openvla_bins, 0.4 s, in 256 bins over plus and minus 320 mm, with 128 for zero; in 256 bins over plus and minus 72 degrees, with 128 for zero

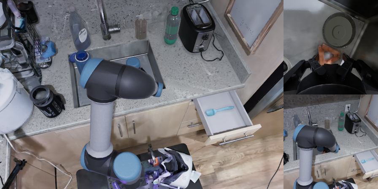R -32 -9 1421, 5 55 83, 55 68 -49, 85. Camera 1251, 0 -49 -87

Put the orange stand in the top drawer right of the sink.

128 128 129 133 125 130 242
